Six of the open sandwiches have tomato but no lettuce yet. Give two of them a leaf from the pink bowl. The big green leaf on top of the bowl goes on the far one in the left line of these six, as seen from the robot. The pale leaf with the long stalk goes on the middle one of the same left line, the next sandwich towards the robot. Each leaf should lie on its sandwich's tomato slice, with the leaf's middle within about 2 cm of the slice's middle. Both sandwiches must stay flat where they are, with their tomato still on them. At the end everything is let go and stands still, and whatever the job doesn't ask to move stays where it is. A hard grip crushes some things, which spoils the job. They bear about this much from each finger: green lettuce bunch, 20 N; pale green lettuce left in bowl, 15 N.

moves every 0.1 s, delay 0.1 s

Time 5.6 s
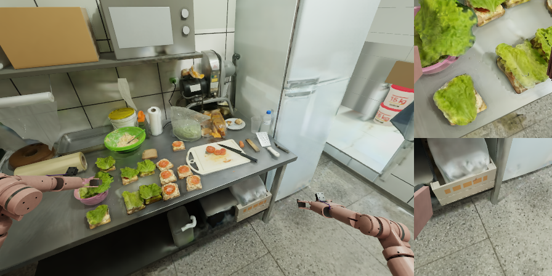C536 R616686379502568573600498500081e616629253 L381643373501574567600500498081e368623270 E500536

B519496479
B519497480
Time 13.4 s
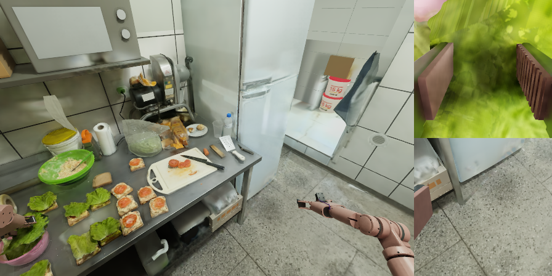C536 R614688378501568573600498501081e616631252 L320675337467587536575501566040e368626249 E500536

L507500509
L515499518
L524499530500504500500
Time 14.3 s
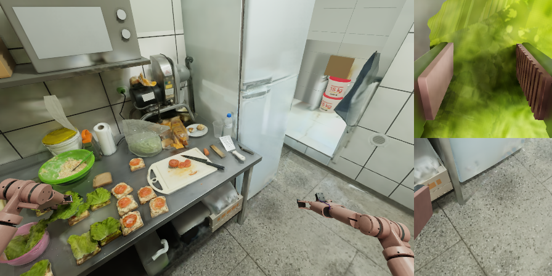C536 R614688378501568573600498501081e616631251 L343675365478587544589501545040e369624268 E500536

L534498544500517500500
L535497544500517500500
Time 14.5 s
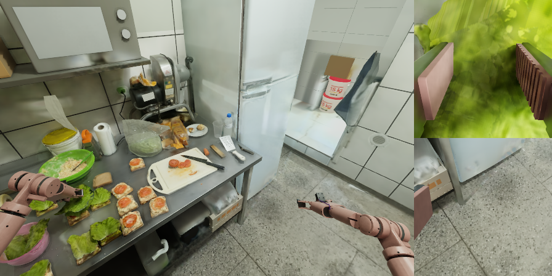C536 R614688378501568573600498501081e616631251 L350675375484587546595500532040e368622274 E500536

L533497544500516500500
L534499544500515500500
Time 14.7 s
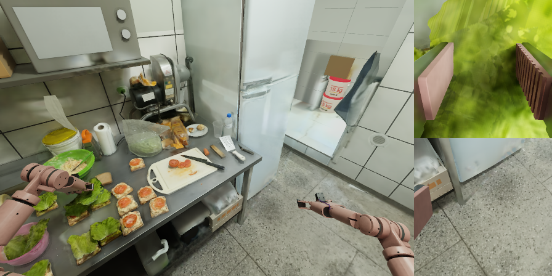C536 R614688378501568573600498501081e616631251 L358675384490587547598500519040e368619281 E500536

L534499544501513500500
L531511540501510500500
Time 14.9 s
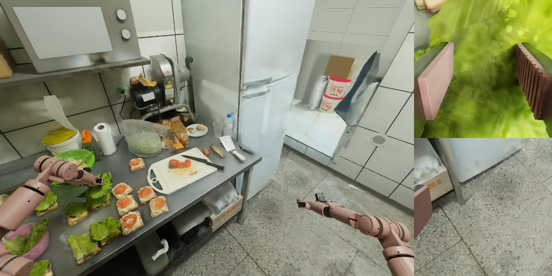C536 R614688378501568573600498501081e616631251 L366676394496587548600500508040e368615289 E500536

L528522537500507500500
L520534524499503500500
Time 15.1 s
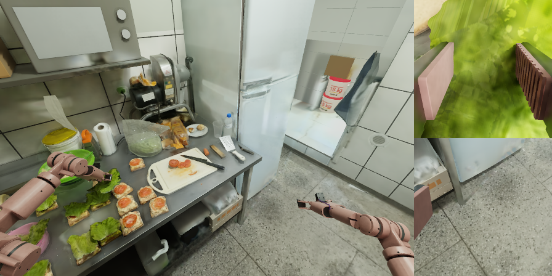C536 R614688378501568573600498501081e616631251 L371679402499587549600501502040e371611296 E500536

L511541512
L505534504
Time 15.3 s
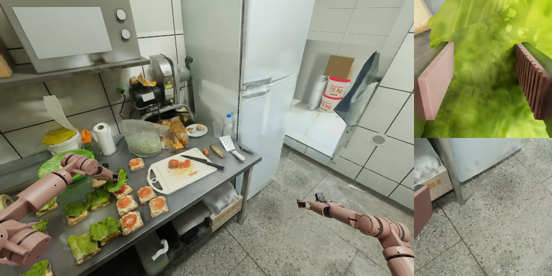C536 R614688378501568573600498501081e616631251 L375687407500587549600501500040e375609301 E500536

L501525500
L500516500
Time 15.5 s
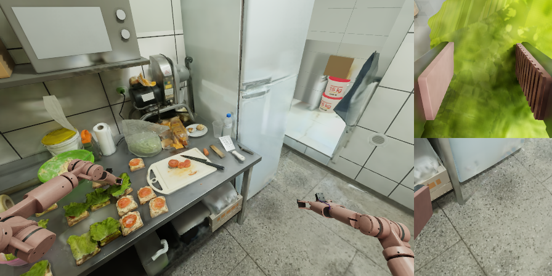C536 R614688378501568573600498501081e616631251 L376694407500587549600501500040e377608302 E500536

L500510500
L500505500
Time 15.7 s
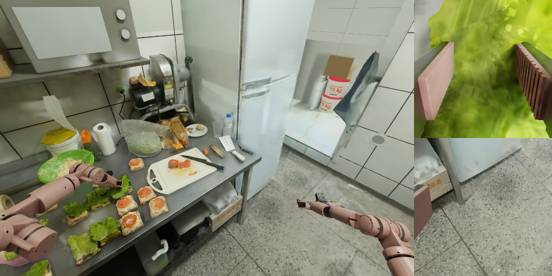C536 R614688378501568573600498501081e616631251 L375697407499587549600501500040e378607303 E500536

hold
hold
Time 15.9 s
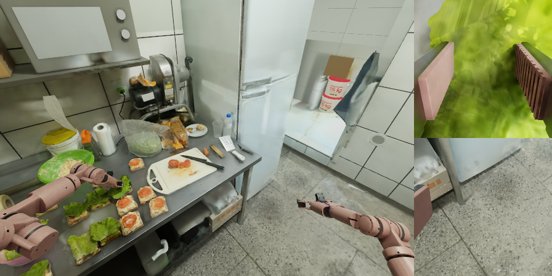C536 R614688378501568573600498501081e616631251 L376698408499587549600501500040e378607303 E500536

hold
hold
L500500500500500500540
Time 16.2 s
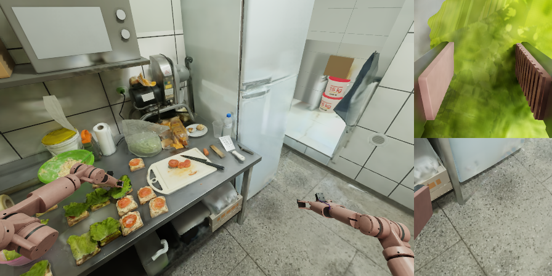C536 R614688378501568573600498501081e616631251 L376698408499587549600501500040e378607303 E500536

L500500500500500500540
L500500500500500500530
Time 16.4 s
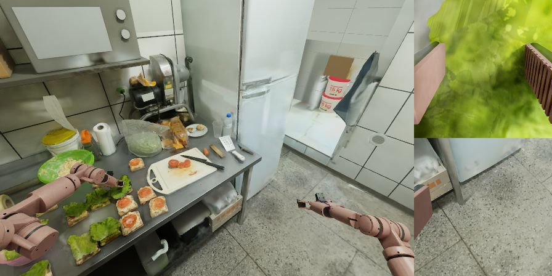C536 R614688378501568573600498501081e616631251 L376698408499587549600501500060e378607303 E500536

L500500500500500500512
hold
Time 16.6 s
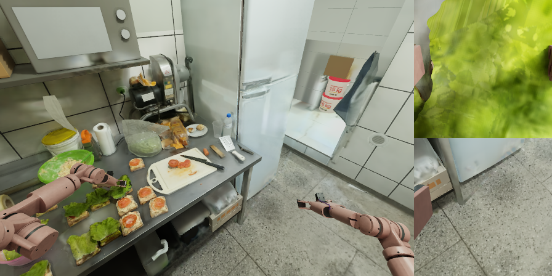C536 R614688378501568573600498501081e616631251 L376698408499587549600501500080e378607303 E500536

hold
hold
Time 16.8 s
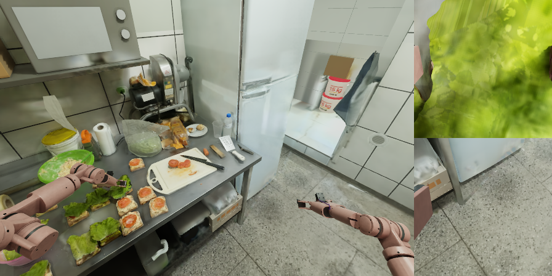C536 R614688378501568573600498501081e616631251 L376698408499587549600501500080e378607303 E500536

L500485500
L500471500
L495461495
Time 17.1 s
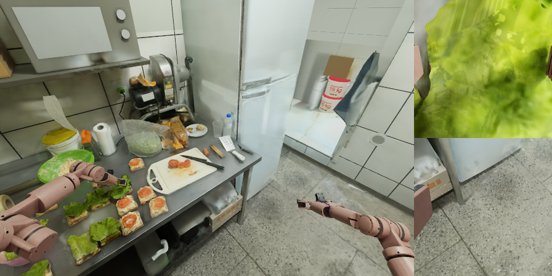C536 R614688378501568573600498501081e616631251 L377693408500587549600500499080e377608302 E500536

L491452491501499500500
L480460480501496500495
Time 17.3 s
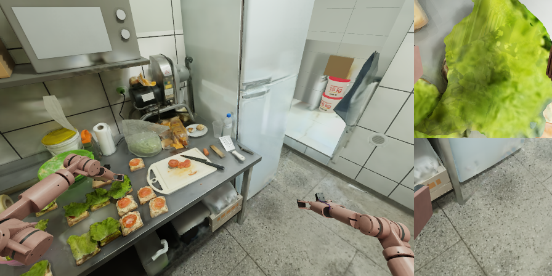C536 R614688378501568573600498501081e616631251 L376683406500587549600500499080e375609300 E500536

L471470468500493500495
L464485461500491500493
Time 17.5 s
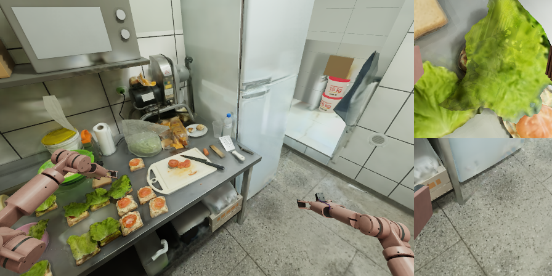C536 R614688378501568573600498501081e616631251 L371675401498587549600500504079e371612295 E500536

L462495459500491500493
L462500458500490500493
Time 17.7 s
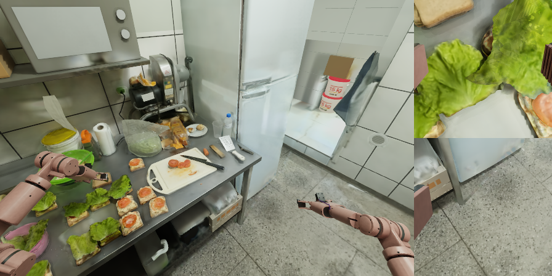C536 R614688378501568573600498501081e616631251 L363672393495587549599500510074e367615288 E500536

L461501457500489500493
L462500457500489500493
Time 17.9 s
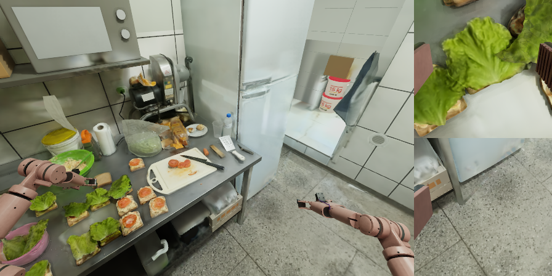C536 R614688378501568573600498501081e616631251 L354672384491587549598500518069e365618280 E500536

L462501457500488500493
L462501457500488500495
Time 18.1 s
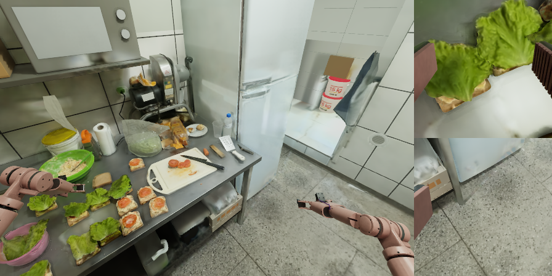C536 R614688378501568573600498501081e616631251 L346672374487587548596500527065e363620273 E500536

L462501457500489500500
L462500456499489500500
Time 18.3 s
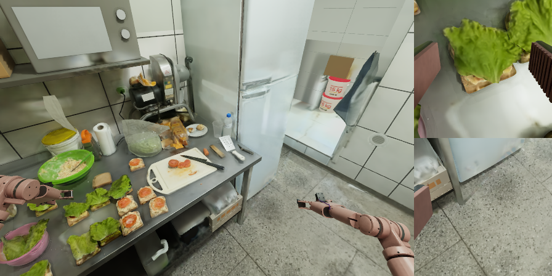C536 R614688378501568573600498501081e616631252 L337672365482587547593500535062e362622266 E500536

L462500456499489500500
L462500457500491500500
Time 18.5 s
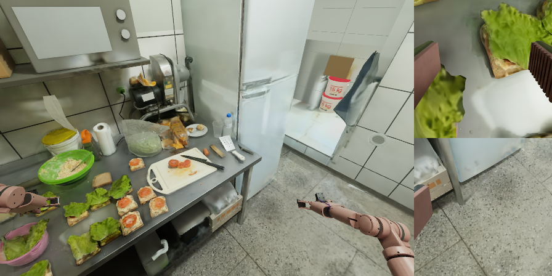C536 R614688378501568573600498501081e616631251 L329672356478587545590500543062e361622259 E500536

L461500457500492500500
L461503458500495501500
